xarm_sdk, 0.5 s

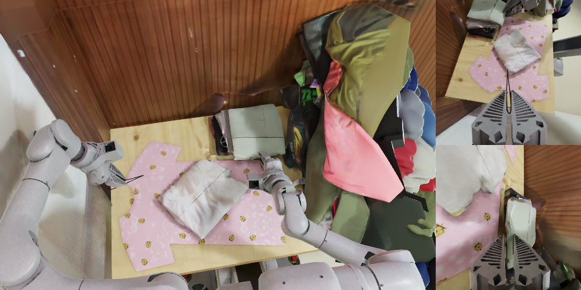R 573 -118 71, 81 0 -59, 59 -1 81, 22. L 482 379 210, 4 -30 -95, -99 -14 0, 10. Camera -90 151 1303, 52 -8 -85, -16 -99 -1
right.set_servo_cartesian([573.4, -118.4, 71.3, 126.2, -0.6, 89.9])
right.set_gripper_position(153)
left.set_servo_cartesian([482.3, 379.0, 210.4, 180.0, -17.8, -81.7])
left.set_gripper_position(68)

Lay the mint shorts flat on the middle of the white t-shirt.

right.set_servo_cartesian([579.7, -120.4, 80.5, 126.0, -0.3, 89.8])
right.set_gripper_position(0)
left.set_servo_cartesian([482.4, 379.2, 210.5, 180.0, -17.8, -81.6])
left.set_gripper_position(38)
